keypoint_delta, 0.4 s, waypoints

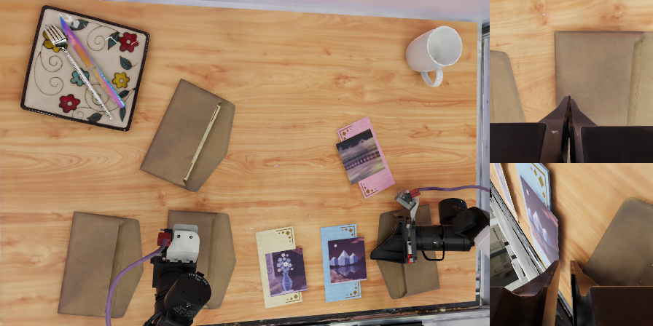R 473 841 -235, -82 56 -8, 55 83 11, 13. L 4 791 -196, 5 81 59, 100 0 -9, 0. Camera 857, 18 98 -3, 98 -18 0

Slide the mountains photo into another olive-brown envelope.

R496493491496493500501501498 L501497501502496506502497506
